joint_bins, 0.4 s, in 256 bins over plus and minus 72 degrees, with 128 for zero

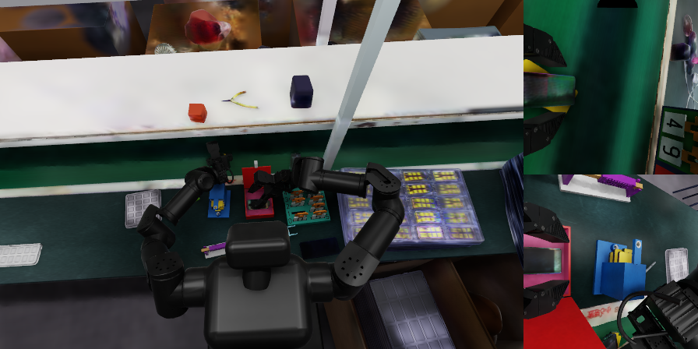R joints -84 -47 102 -111 -58 30 26, 405 17 78, -1 63 -78, 100 2 0, 58. L joints -49 30 -56 -79 89 26 60, 652 169 28, 65 15 -74, 23 -97 0, 68. Camera -108 -19 1274, 47 -1 -89, -6 -100 -2

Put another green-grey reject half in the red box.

127 128 128 127 127 129 128 140 128 128 128 128 128 127 128 72
